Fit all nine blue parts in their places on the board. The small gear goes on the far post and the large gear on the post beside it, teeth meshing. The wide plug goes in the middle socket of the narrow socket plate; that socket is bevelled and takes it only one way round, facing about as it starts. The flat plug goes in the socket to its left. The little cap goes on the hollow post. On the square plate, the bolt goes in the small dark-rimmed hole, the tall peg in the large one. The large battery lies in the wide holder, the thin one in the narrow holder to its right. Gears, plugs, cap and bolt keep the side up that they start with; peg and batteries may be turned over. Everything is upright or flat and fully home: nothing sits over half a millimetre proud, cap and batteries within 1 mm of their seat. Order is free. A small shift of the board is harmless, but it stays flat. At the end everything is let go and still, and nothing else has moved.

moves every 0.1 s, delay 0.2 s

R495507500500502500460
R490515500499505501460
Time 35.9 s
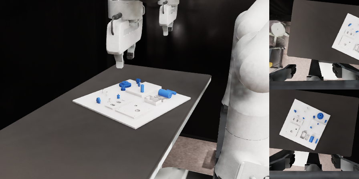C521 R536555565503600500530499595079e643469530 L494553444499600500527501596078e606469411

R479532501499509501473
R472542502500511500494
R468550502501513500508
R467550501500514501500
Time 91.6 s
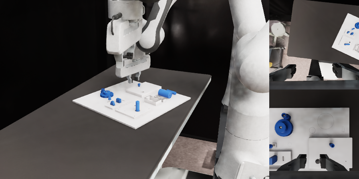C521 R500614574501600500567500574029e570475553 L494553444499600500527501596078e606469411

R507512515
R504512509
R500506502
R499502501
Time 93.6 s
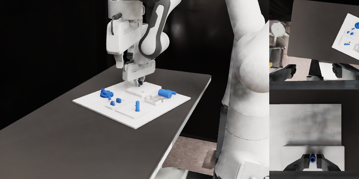C521 R505623585500600500567500574013e566480559 L494553444499600500527501596078e606469411

R500501500500500500489
R500501500500500500489
hold
hold
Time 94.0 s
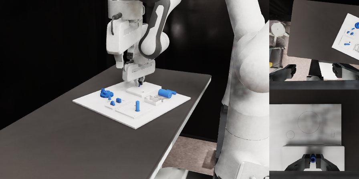C521 R505623585500600500567500574011e566480559 L494553444499600500527501596078e606469411

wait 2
R500499500
R501498500
R501494500
R501491500
R501488500
R501487500
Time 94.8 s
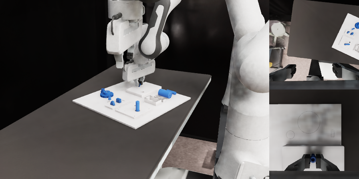C521 R505622585500600500567500574011e566479559 L494553444499600500527501596078e606469411

R501487500
R500486500
R499482488
R498479475
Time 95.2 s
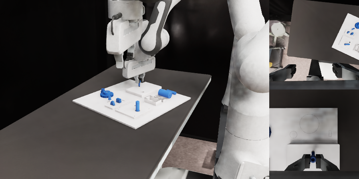C521 R506618585500600500567500574011e569477557 L494553444499600500527501596078e606469411

R497482452
R496487440
R496495434
R495498436
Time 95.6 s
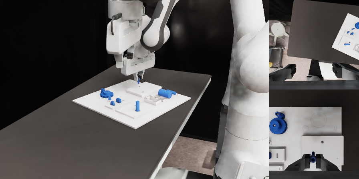C521 R504612571500600499567500574011e574473552 L494553444499600500527501596078e606469411

R496503442
R495506444
R496511456
R495513465
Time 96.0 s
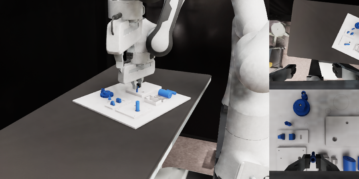C521 R503612544501600500567500574011e573472543 L494553444499600500527501596078e606469411

R497512483
R497511492
R498504499
hold
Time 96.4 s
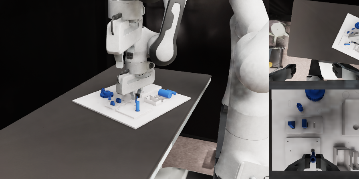C521 R502618532501600500567500574011e568475539 L494553444499600500527501596078e606469411

R499497499
R500497500
R500498500
R500498500
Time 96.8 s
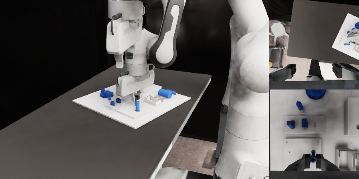C521 R501619532500600500567500574011e567476539 L494553444499600500527501596078e606469411

hold
hold
hold
hold
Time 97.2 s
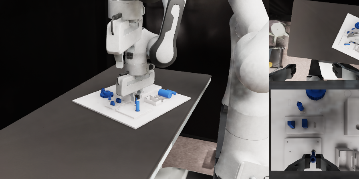C521 R501619532500600500567500574011e567476539 L494553444499600500527501596078e606469411

hold
R500503500
R500506500499500499490
R500505500
R498504500
R498503500
R499504499
R499504499
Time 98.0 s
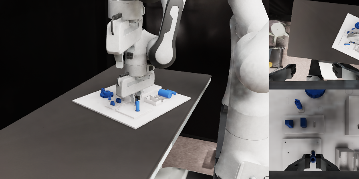C521 R501620532501600499567500574011e566477539 L494553444499600500527501596078e606469411

R499504499
R499505499
R499505499
R499505499
R499505499
R499505499
R499505499
R499505499
R499505499
R499505499
R499505499
R499505499
R499505499
R499505499
R499505499
R499500499
R499495499
R499495499
R500497499
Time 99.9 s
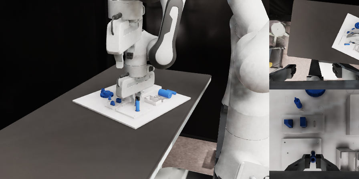C521 R501621532501600499567500574011e565477539 L494553444499600500527501596078e606469411

hold
hold
hold
hold
